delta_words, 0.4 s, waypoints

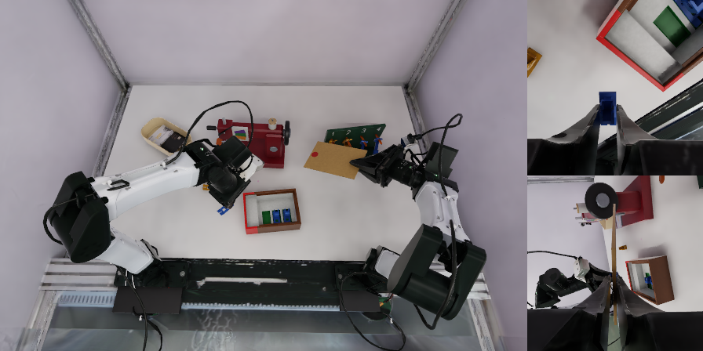R 248 686 411, -67 33 67, 30 94 -16, 3. L -110 767 338, 21 97 16, 70 -3 -71, 14. Camera 874, -1 88 48, 100 1 0

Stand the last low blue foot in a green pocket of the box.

R right 0 tipaway 0 close 3 L right 59 up 4 away 6 ccw 32 tipleft 3 close 14
